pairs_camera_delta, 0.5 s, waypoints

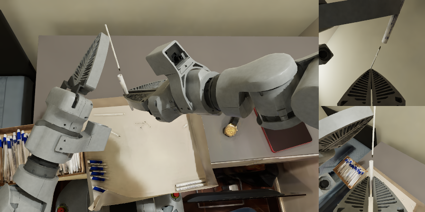R -65 -23 606, -64 -1 77, 60 -63 50, 8. L -110 -125 510, 39 -91 11, -62 -17 77, 0. Camera 881, 15 -36 -92

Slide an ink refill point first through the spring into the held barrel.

R: position x=+1 y=+0 z=-1 rotation rx=+0.1 ry=+0.3 rz=-0.3 grip=-3 | L: position x=+0 y=-2 z=-1 rotation rx=+0.2 ry=-0.1 rz=+0.0
